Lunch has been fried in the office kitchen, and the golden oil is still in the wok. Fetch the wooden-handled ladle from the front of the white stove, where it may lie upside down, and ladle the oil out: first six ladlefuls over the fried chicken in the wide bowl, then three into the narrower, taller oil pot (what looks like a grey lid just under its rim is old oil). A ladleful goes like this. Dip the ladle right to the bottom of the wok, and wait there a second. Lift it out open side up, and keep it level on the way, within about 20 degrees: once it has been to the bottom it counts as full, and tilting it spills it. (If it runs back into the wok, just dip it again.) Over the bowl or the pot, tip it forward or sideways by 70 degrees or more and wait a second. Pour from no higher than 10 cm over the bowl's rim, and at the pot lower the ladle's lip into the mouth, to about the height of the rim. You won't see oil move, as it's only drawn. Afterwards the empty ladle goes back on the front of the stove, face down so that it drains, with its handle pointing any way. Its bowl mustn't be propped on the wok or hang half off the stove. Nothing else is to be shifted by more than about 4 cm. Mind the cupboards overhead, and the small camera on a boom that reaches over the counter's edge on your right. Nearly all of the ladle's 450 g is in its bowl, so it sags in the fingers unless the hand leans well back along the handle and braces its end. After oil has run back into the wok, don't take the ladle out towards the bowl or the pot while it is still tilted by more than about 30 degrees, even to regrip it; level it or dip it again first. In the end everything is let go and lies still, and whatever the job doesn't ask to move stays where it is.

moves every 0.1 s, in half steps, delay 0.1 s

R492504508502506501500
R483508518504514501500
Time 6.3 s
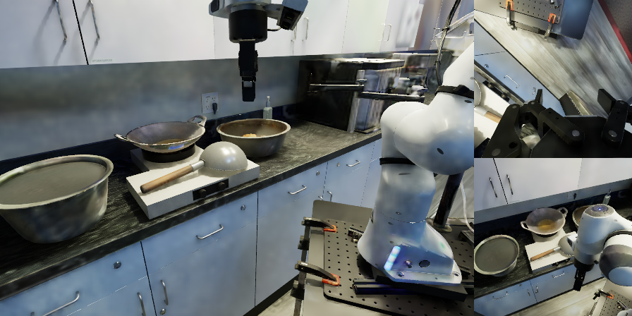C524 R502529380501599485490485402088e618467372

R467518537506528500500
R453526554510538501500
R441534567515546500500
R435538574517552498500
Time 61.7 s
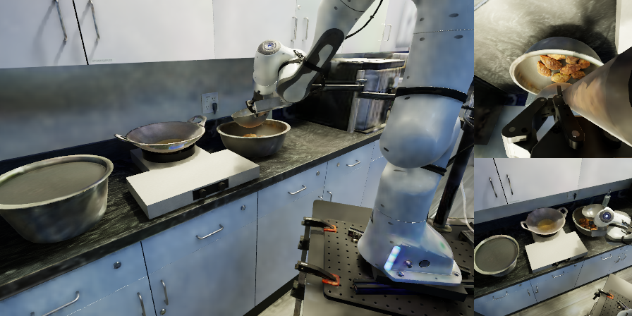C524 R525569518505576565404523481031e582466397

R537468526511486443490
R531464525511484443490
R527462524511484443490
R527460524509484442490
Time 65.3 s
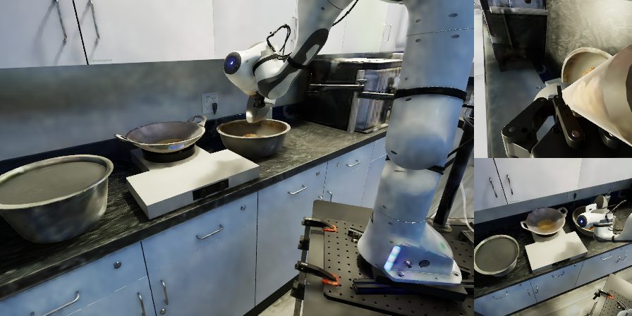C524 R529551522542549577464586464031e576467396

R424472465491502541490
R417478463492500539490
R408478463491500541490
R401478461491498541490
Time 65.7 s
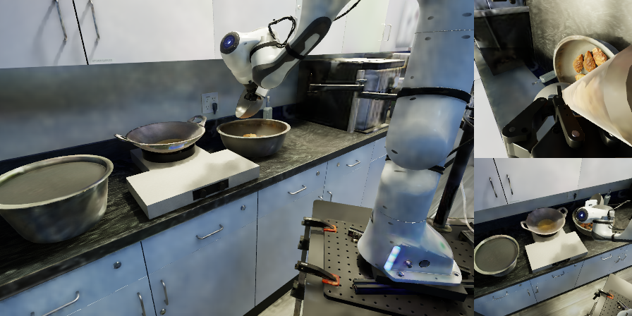C524 R521546516534557575450579464031e579466393

R397478460491498541490
R395478460490498539490
R415484471491498533490
R412486473492498531490
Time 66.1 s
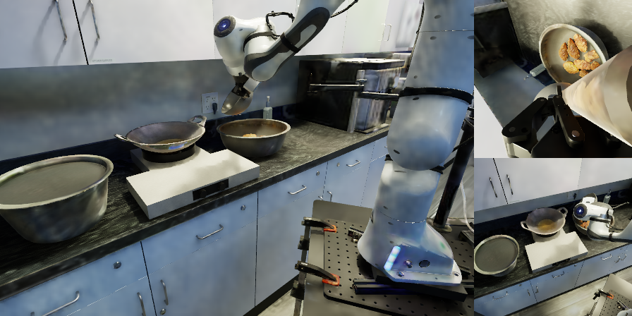C524 R509543509524564573437568462031e580465390

R406488471491498533490
R397488467488496536490
R408490474490496530490
R406492473489496532490
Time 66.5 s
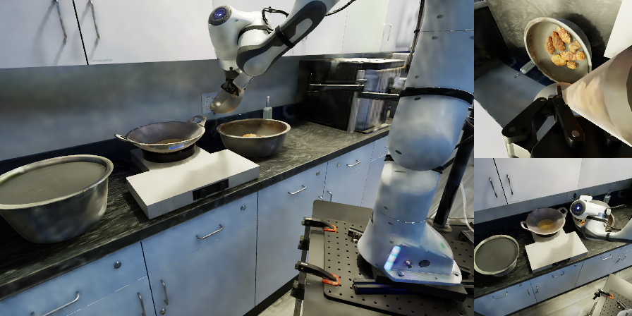C524 R497541503514569571428556459031e580465389

R402494472489498534490
R391496467488498538490
R405498475490496530490
R399502475490496530490
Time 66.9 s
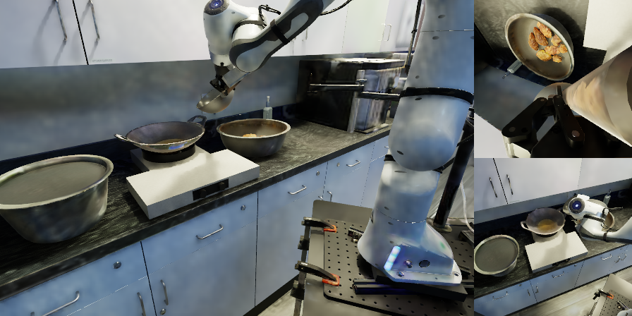C524 R487540497504573568421544457031e579465389

R395508476487498534490
R385514474486498538490
R397512481487498532490
R395518481488498530490
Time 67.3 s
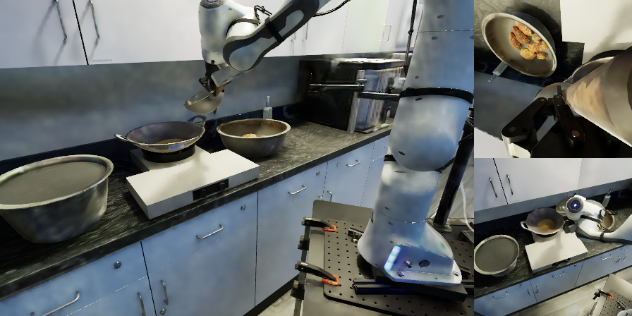C524 R476541491494577564416531456031e577465389

R392522480486498531490
R384524476484498535490
R397520483488496530490
R401530484488498530490
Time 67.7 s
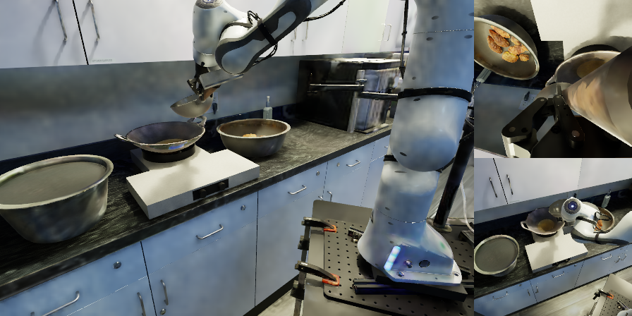C524 R465545486485579560413518454031e574466391

R402540487486498529490
R397550483486498531490
R410542489487498526490
R419554493489498524490
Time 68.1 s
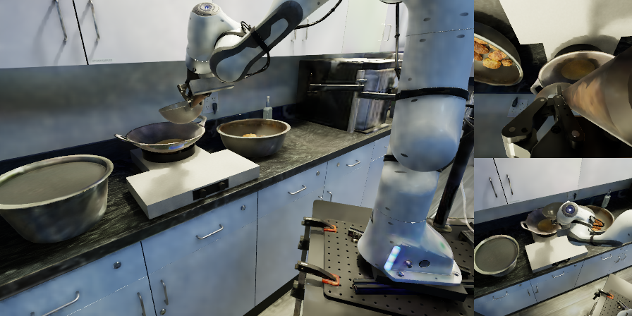C524 R456552481477580555412506454031e570468393

R427564495490498522490
R428574498492498523490
R438564500493498519490
R449564505496498515490
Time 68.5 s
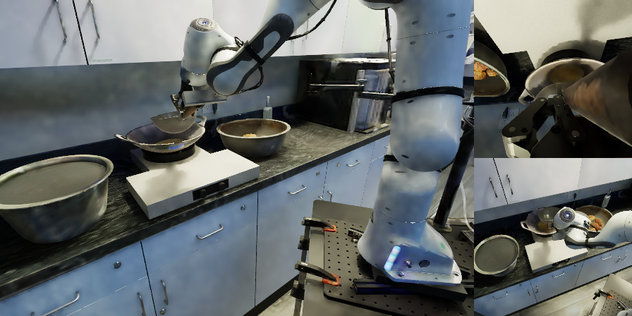C524 R449562479471581552411497454031e564471396

R459558508499498512490
R465550514499498510490
R468544512499498510490
R470536513501498511490
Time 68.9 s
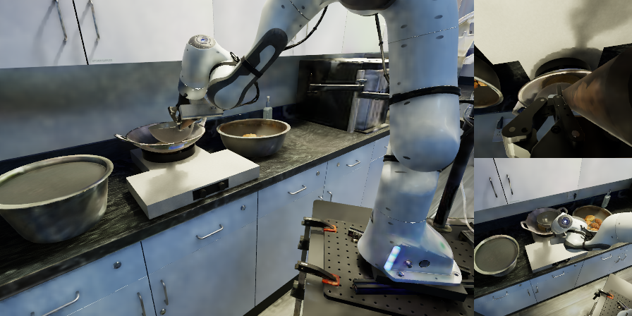C524 R447570478470581550411495455031e561473398

R471522515501498511490
R474516514502496509490
R476512514502496509490
R476512514502496509490
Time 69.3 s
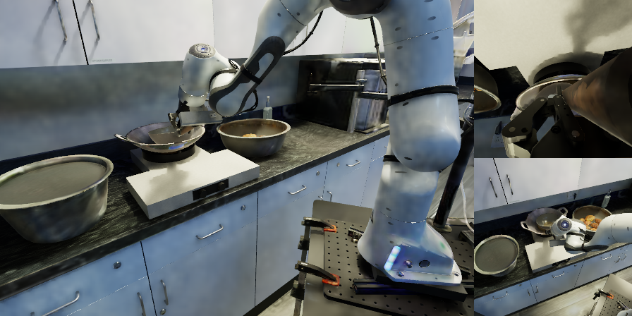C524 R446575478469581550411494455031e558474400

R477514515502498509490
R477518515500498508490
R478518513500498508490
R478514513500496506490
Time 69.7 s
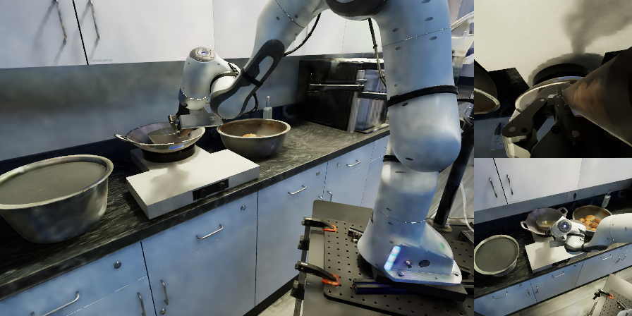C524 R446577478469580550411494455031e557475400

R480512513500498506490
R480512513500498506490
R480512513500498506490
R482512514500498506490
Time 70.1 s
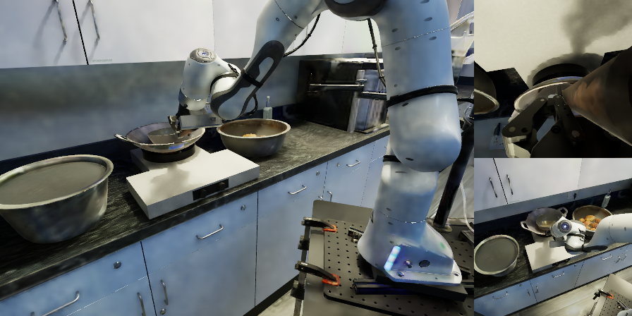C524 R446577478468580551411494454031e557475400

R482510514
R482508512
R487506509
R490502506
